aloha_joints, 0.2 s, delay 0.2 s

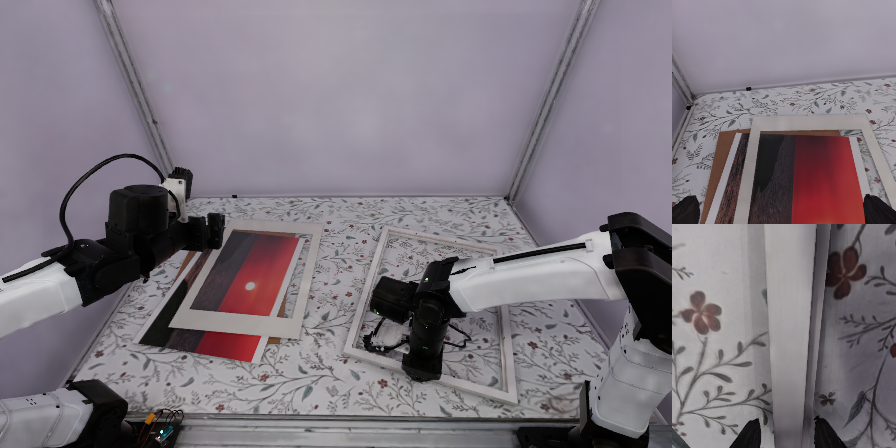R joints 62 101 60 -51 -1 -11, 132 -143 23, -1 -2 -100, 96 -29 -1, 29. L joints -28 58 43 -9 -23 -7, 330 298 249, 93 -6 -36, -8 -100 -5, 89. Camera -179 3 650, 77 2 -63, 2 -100 -2
[-0.486, 1.007, 0.746, -0.151, -0.395, -0.123, 1.00, 1.088, 1.758, 1.053, -0.893, -0.010, -0.197, 0.33]

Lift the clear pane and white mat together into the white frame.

[-0.405, 1.095, 0.836, -0.344, -0.327, 0.193, 1.00, 1.051, 1.749, 1.233, -0.995, -0.034, -0.386, 0.33]
